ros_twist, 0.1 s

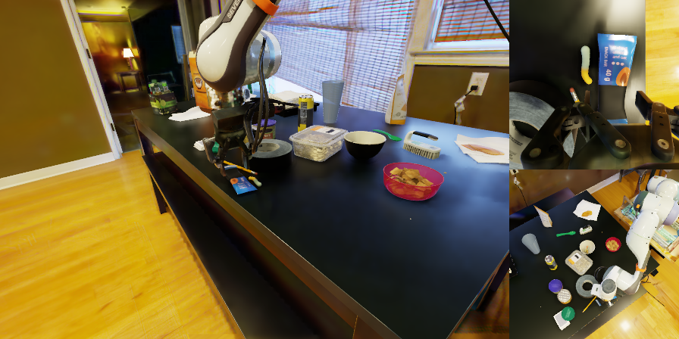R 670 200 35, -3 -1 -100, 21 98 -2, 64. Camera 170 510 324, 72 -54 -45, -62 -78 -6

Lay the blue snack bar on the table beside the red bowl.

twist: {linear: {x: 0.001, y: 0.000, z: -0.036}, angular: {x: 0.00, y: 0.00, z: 0.00}}
gripper: {position: 0.064}
